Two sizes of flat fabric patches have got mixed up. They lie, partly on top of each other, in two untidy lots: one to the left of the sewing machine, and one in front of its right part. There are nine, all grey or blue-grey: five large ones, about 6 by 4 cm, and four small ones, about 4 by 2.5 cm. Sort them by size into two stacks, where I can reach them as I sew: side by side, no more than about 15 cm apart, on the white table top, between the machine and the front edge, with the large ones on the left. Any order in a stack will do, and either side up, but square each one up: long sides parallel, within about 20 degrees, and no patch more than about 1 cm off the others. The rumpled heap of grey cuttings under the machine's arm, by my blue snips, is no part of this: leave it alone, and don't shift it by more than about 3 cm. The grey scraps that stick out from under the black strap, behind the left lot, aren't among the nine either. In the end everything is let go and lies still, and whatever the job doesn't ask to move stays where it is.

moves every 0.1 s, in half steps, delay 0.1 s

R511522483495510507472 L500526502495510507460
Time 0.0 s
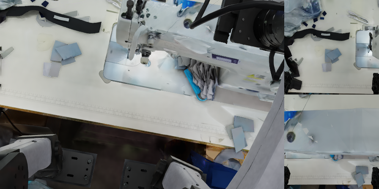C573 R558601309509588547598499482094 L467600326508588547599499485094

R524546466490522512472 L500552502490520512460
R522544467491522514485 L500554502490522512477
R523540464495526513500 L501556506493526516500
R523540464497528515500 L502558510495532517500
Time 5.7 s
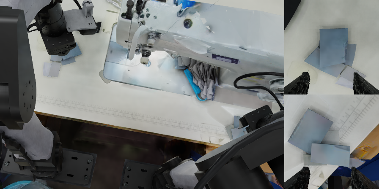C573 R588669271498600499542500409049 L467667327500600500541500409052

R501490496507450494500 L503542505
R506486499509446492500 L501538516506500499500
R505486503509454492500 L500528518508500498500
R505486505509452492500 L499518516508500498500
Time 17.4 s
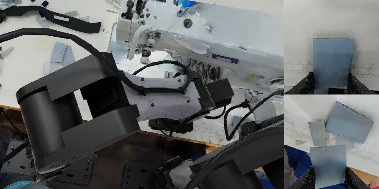C573 R588667269499600499598501520035 L537675280499600499599501488039

L495504503
L492504502
L492504502
L492504500
L492504500
L492502502
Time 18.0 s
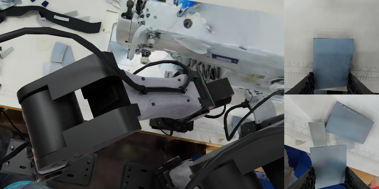C573 R588667269499600499598501520035 L537676281500600500599500489039

L496502501
hold
hold
hold
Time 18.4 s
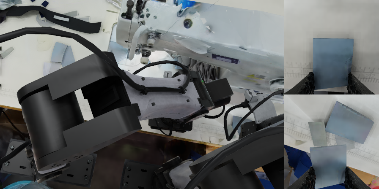C573 R588667269499600499598501520035 L537676281499600500599501489039

L498500498500500500514
L498500498500500500513
L500500498500500500507
hold
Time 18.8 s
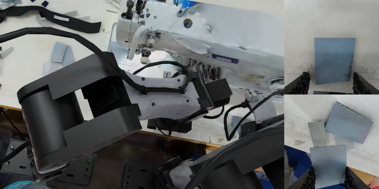C573 R588667270499600499598501520035 L536676281498600500599502489052

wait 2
L500478500
L498458500502502500500
L473444498506502501500
L452428496510502500500
L448428497512502498500
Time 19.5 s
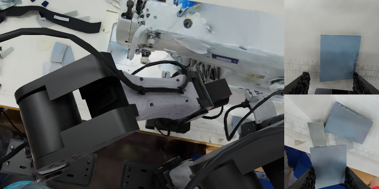C573 R588667270499600499598501520035 L534674281497600501599503489052

L425446491506502501500
L408468489504502507500
L401478488502502508500
L403478494501504506500
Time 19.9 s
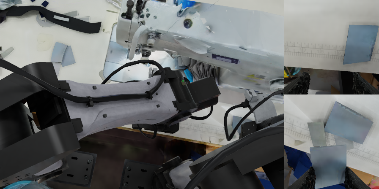C573 R588667270499600499598501520035 L524667280498600505600502491052

L406478499499506504500
L400482503499508506500
L426484499497510507500
R486502503500502500500 L427488501501512506500
